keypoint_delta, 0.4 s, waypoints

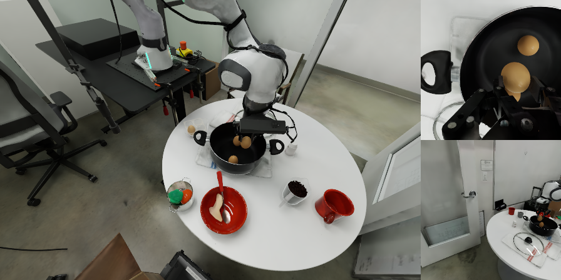R 150 490 439, -1 100 3, -100 -1 5, 38. Camera 631, 1 75 66, 100 -1 0

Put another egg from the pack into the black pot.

R506560503463500496539501492
